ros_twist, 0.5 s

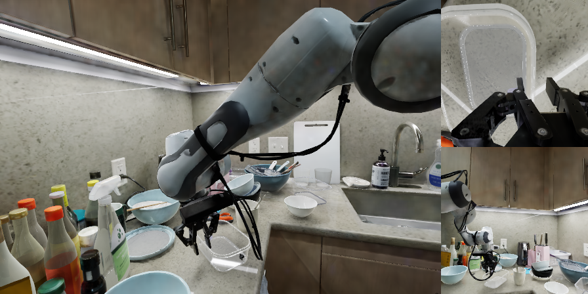R 677 179 197, -2 -13 -99, 13 98 -14, 36. Camera 172 470 585, 79 -59 -16, -60 -80 -4

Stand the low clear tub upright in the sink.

twist: {linear: {x: -0.003, y: 0.000, z: -0.001}, angular: {x: 0.00, y: 0.00, z: 0.00}}
gripper: {position: 0.032}
